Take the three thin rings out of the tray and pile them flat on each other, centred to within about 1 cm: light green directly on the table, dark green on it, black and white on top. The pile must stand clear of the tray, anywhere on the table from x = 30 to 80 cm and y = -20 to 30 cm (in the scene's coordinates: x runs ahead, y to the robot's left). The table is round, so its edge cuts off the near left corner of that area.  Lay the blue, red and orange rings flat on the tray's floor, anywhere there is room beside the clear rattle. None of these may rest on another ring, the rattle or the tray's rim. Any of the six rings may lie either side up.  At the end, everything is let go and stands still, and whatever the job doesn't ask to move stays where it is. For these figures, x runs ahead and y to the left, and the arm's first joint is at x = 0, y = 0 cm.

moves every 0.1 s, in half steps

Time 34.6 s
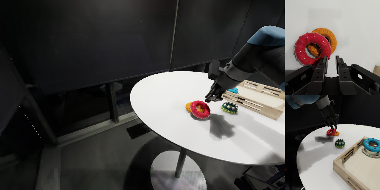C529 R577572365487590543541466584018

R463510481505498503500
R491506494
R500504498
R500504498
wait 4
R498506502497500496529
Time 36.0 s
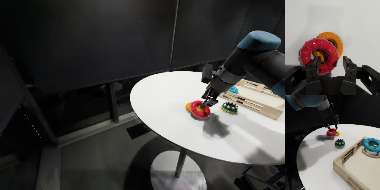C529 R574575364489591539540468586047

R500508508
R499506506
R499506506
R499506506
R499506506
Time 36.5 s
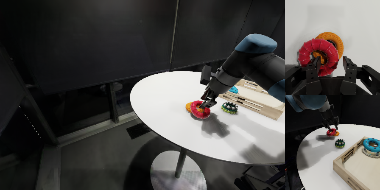C529 R574577365489591539540468586047

R499504506
R499504506
R499502506
R499502506
R499502506
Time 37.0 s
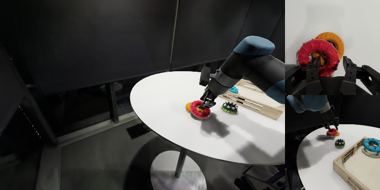C529 R573578366489591539540468586047

R499504506
R501504506
R501502506
R501502506
R499504506
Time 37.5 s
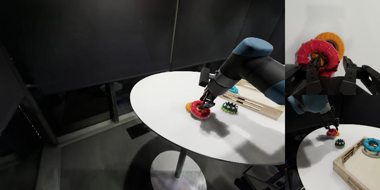C529 R573579366489591539540468586047

R499504506
R501500506
R501498504
R501498504
R501498504
R501498504
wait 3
R500498500500500500460
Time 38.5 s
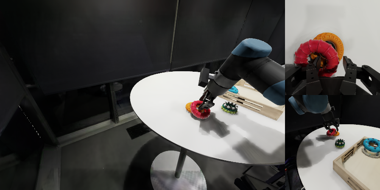C529 R573580367489591539540468586046

R500498500500500500460
R500498500500500500460
R500498500500500500470
R500498500500500500473
R500498500500500500473
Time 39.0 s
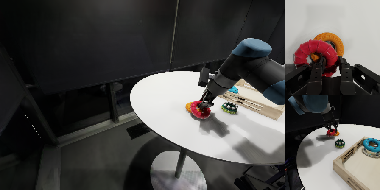C529 R573580367489591539540468586027

R500486498500500500473
R501476496
R512464500496502501490
R521460504494506499490
R519470504494504499490
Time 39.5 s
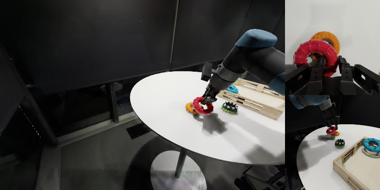C529 R575573367490592537541470586027

R508486500
hold
hold
hold
R517500511498502498490
R561498541493508493490
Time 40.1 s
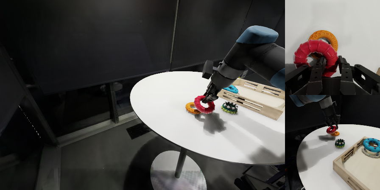C529 R578573368491593536542471586027

R626496576483516489490
R690490600475522489490
R738484598467526490490
R765478577464526495490
R767474548463526499490
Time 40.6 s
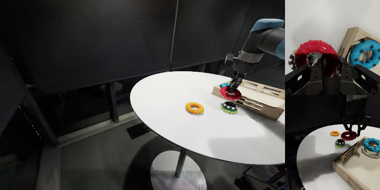C529 R625569387502599515555486582027

R741472518468524504490
R692472500475520505490
R623482491485512505490
R556492495493504504490
R514500499
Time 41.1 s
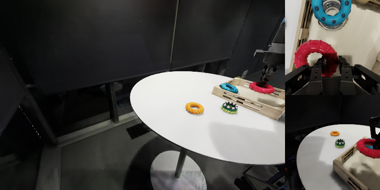C529 R657565387500600500565500576027

hold
hold
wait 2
R500540502
R500608502
R500638498
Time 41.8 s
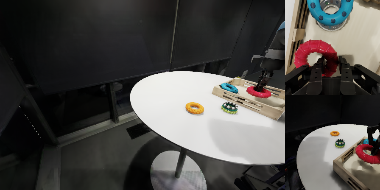C529 R657575388500600500564500577027

R499592496
R499530496
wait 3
R500504498
R500506498
R500506500
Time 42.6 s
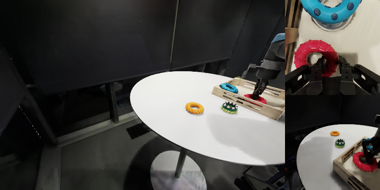C529 R657583387500600500564500577027

R500506500
R500506500
R500508500
R500508500
R500508500
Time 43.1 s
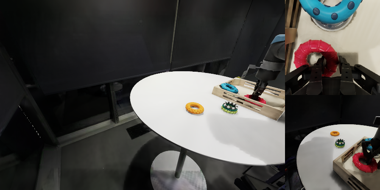C529 R657585387500600500564500577027

R500508498
R498506498
R498504498
hold
hold
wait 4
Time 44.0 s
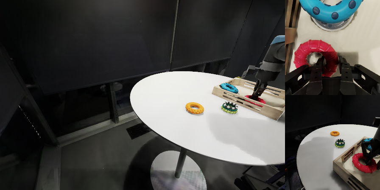C529 R657585387500600500564500576027

R500500500500500500520
R500500500500500500520
R500500500500500500520
R500500500500500500512
R500488500
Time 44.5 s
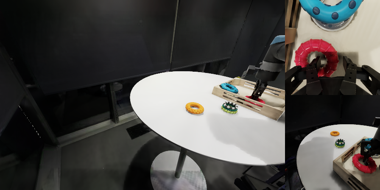C529 R657585387500600500564500576047

R500476500
R481450496502484500500
R463432491502468500500
R431418483502456500500
R412416479500456500500
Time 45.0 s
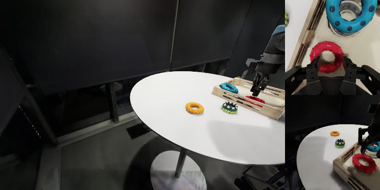C529 R649574385500600499549501587047

R436444485502472500500
R473472495502488500500
R502494502
R500494502
R500496502
R500496502
R500496502
hold
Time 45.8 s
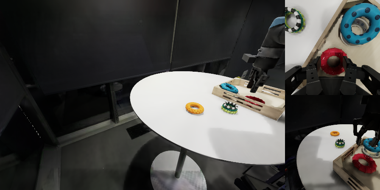C529 R643569384500600500541500591047

hold
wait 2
R484502501
R435508501
R367518498500498500500
R301528487
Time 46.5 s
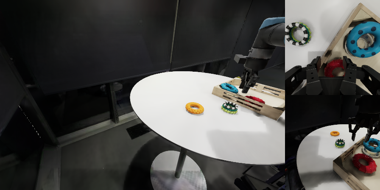C529 R628570383500600500541500591047

R261536467500496500500
R243542442
R249544418500496498500
R275540405
R320534408
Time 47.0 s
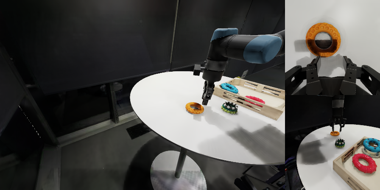C529 R574578368500600500539500592047

R386524433
R451514469
R488506492
R500504502
R500504500
R500504500
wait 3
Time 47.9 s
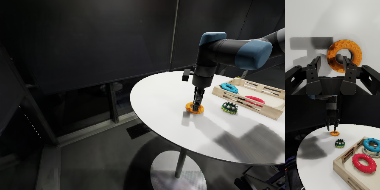C529 R564580362500600500539500592047

hold
R500506500
R500512500
R500514500
R502514498
R502512498
R501512496
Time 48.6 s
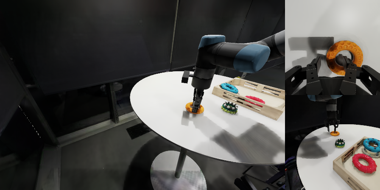C529 R564583362500600501539499592047

R502512498
R501512496
R502510498
R502510498
R502508498
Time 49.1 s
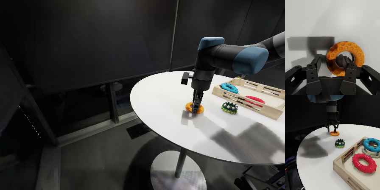C529 R564584362500600501539499592047

R503508495
R503508495
R503510495
R502508498
R502508498
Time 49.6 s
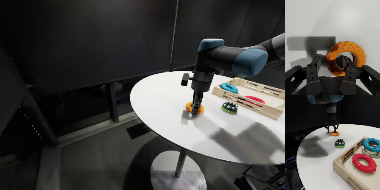C529 R564586362500600501539499592047

R502508498
R502508498
R502508498
R502508498
R502506498
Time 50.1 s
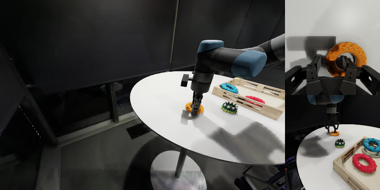C529 R564587362500600501539499592047

R503504495
R503502495
R502502498
hold
hold
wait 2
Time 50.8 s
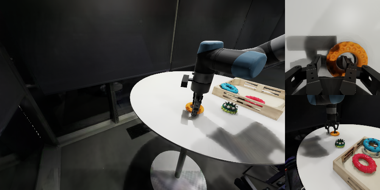C529 R564587362501600500539500592047

R500500500500498500460
R500500500500498502460
R500498500500498502460
R500498500500500500470
R502498500500500500476
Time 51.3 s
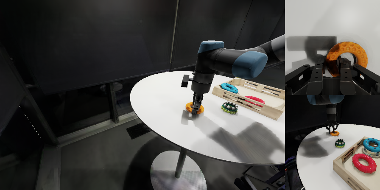C529 R564587362500600500538500593024

R500500500500500500476
R500488500500500500476
R498476500
R515454503500512500490
R532442506500522502490
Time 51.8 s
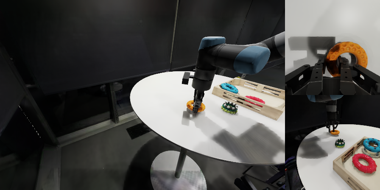C529 R566582362500600500541500591024

R560432512500530502490
R577432517500530500490
R589432519500530500490
R591432518500530500490
R591432516500530500490
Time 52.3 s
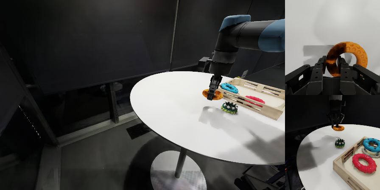C529 R583567366500600500561500579024

R589432517500530500490
R589432519500530500490
R590432520500530500490
R558454513500520500490
R526478505502510500490
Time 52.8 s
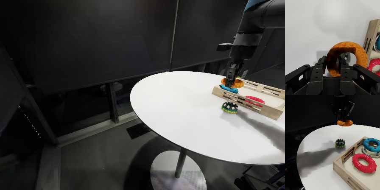C529 R601554369500600499576500565024

hold
hold
hold
hold
R517504511
R558522535
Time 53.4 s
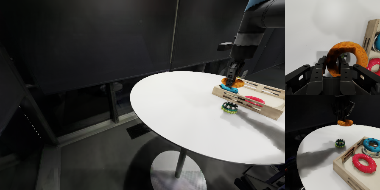C529 R602555370500600500576500565023

R621548565
R684572581
R730586578
R757594558
R757594531
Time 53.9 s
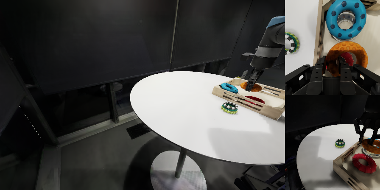C529 R647570385501600501576499565023

R736586505
R690568490
R622546485
R555524491
R513510495
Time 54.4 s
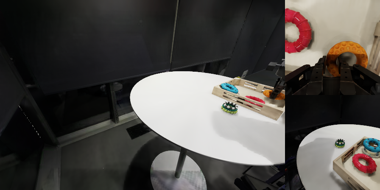C529 R679581385501600501576499565023

R500506498
R500506498
R500506498
R500504498
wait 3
R500504500
R500508500
R500510500
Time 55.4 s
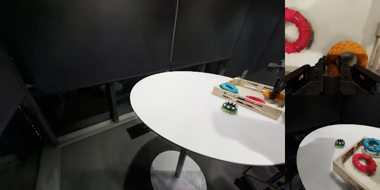C529 R679582384500600500576500565023

R500508500
R500506500
R500506500
R500506500
R500506500
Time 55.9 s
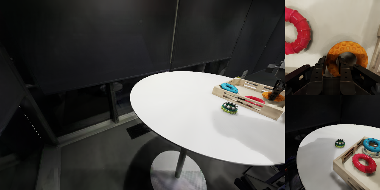C529 R679584384500600500576500565023

R500506500
R500506500
R500506500
R500506500
R500506500
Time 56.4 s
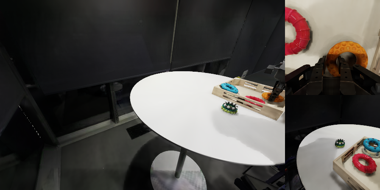C529 R679585384500600500576500565023

R500506500
R500506500
R500504500
hold
hold
hold
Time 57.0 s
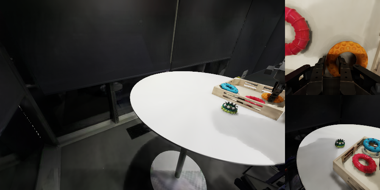C529 R679586384500600500576500565023

R500500500500498500523
R500500500500498500523
R500500500500500500523
R500500500500500500516
R500488500
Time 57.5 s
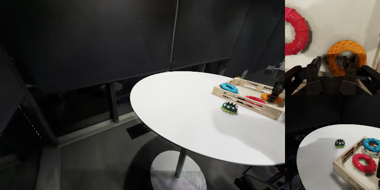C529 R679586384500600500576500565047

R500476500
R491462506503498504500
R482456514505496505500
R487466515505498505500
R494480509
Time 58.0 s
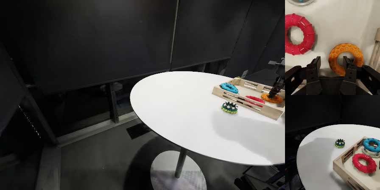C529 R677580386497600502575501567047

R501492504
R500494502
R500494502
R498496502
hold
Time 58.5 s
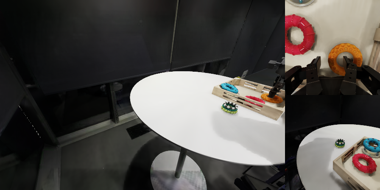C529 R677579386497600502575500566047

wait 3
R461490539507494505500
R369470617522484520500
R273450677535474534500
R324464628526482527500
R369474578516486519500
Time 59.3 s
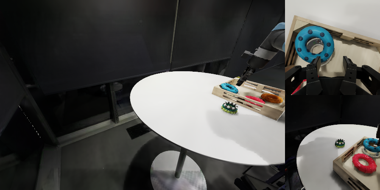C529 R647572410481597518566499575047

R452494526504496507500
R461496520503496505500
R500506500
R500504500
R500504500
R500504500
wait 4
R498508500
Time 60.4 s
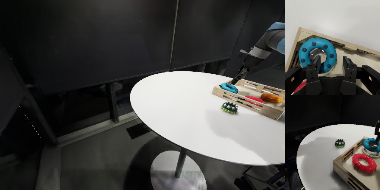C529 R641571413478596519565500576047

R498512500
R496516501
R496514501498500502500
R494514501
R496512501
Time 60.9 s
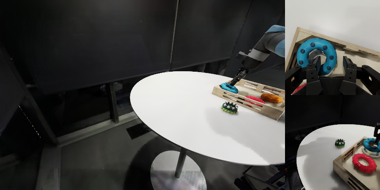C529 R641574413477596518565501576047

R498510500
R498510500
R496510499
R496510499
R496508499500498502500
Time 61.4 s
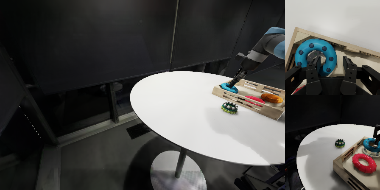C529 R640575414477595519565501576047

R498508498
R498508498
R498508498
R498508498
R498508498
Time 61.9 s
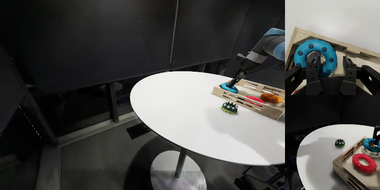C529 R640576414476595519564501576047

R498510498
R498510498
R498510498
R498508498498500500500
R495506497
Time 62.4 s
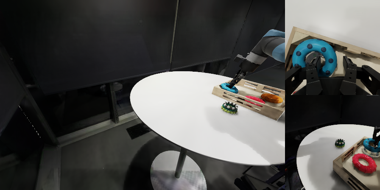C529 R640578414476595518565502576047

R495504497
R498502498
hold
hold
R498502498500500500460
R500500498500500500460
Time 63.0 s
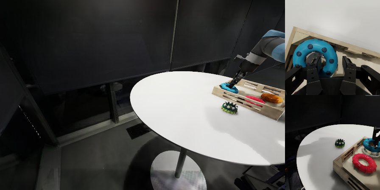C529 R639578414476595518565502576037

R500500498500500500460
R500500500500500500470
R500498500500500500472
R500498500500500500472
R502486500500500500472
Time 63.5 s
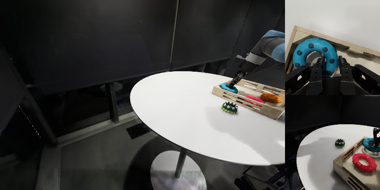C529 R639578414476595518565502576028

R504476499
R520454500494492489490
R537440503485486477490
R567428509481480467490
R582428510481480465490
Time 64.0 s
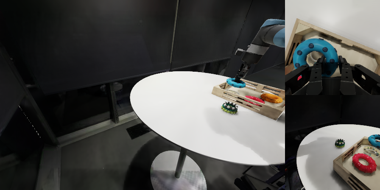C529 R647567414488599507558501582028

R560456506487486478490
R527480503494494491490
hold
hold
hold
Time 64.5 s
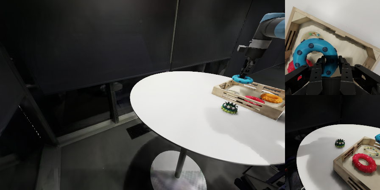C529 R652563414494600503554500584028

hold
R538540509499498496490
R603614514496494491490
R629646511493494487490
R586598501494496493490
R528532498
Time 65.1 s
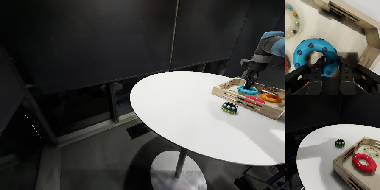C529 R669582416500600500552500586028

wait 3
R500502500
R500504500
R500506500
R500508500
R500508498
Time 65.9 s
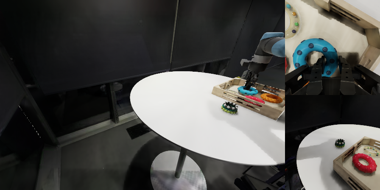C529 R669583416500600500552500586028

R500508498
R500508498
R500508500
R500508500
R500506500
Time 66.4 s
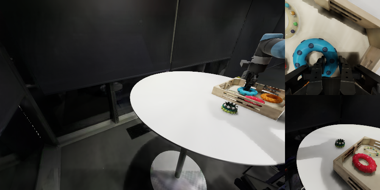C529 R669585416500600500552500586028

hold
hold
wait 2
R500500500500500500519
R500500500500500500519
R500500500500500500519
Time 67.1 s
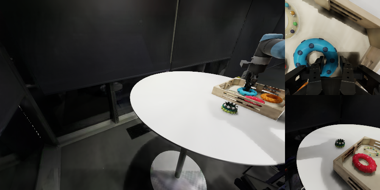C529 R669585416500600500552500586040

R500498500500500500513
R500488500
R500476500
R500436500
R500402502
